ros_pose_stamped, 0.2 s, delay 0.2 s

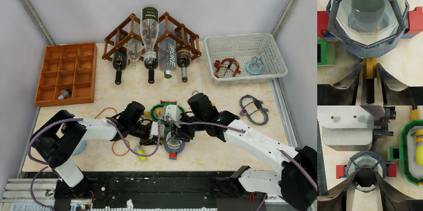R 187 -63 121, 10 76 -64, 99 -13 0, 28. L 193 -4 19, -11 -83 -54, -99 13 0, 20. Camera -153 -37 957, 48 4 -87, 0 -100 -4
right_pose: {position: {x: 0.1869, y: -0.0628, z: 0.1212}, orientation: {x: -0.681, y: -0.598, z: -0.319, w: 0.277}}
right_gripper: {position: 0.0278}
left_pose: {position: {x: 0.1932, y: -0.0043, z: 0.0189}, orientation: {x: 0.580, y: -0.659, z: 0.316, w: 0.359}}
left_gripper: {position: 0.0200}

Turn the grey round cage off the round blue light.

right_pose: {position: {x: 0.1857, y: -0.0615, z: 0.1221}, orientation: {x: -0.618, y: -0.663, z: -0.289, w: 0.307}}
right_gripper: {position: 0.0000}
left_pose: {position: {x: 0.1921, y: -0.0024, z: 0.0141}, orientation: {x: 0.586, y: -0.660, z: 0.311, w: 0.352}}
left_gripper: {position: 0.0000}
